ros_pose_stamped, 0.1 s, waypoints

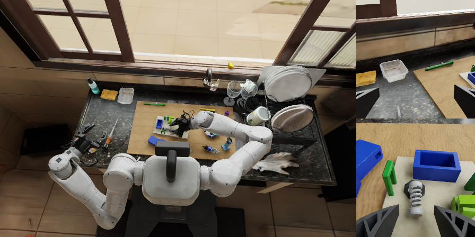R 365 35 42, 3 80 -60, 100 -4 0, 38. L 256 412 215, 88 -38 -28, -39 -92 -1, 90. Camera -178 -25 1209, 47 2 -88, 6 -100 1
right_pose: {position: {x: 0.3652, y: 0.0350, z: 0.0419}, orientation: {x: -0.644, y: -0.620, z: -0.325, w: 0.310}}
right_gripper: {position: 0.0377}
left_pose: {position: {x: 0.2556, y: 0.4123, z: 0.2151}, orientation: {x: 0.782, y: -0.165, z: 0.589, w: 0.116}}
left_gripper: {position: 0.0898}

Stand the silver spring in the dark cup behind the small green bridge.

right_pose: {position: {x: 0.3647, y: 0.0417, z: 0.0368}, orientation: {x: -0.644, y: -0.620, z: -0.324, w: 0.310}}
right_gripper: {position: 0.0381}
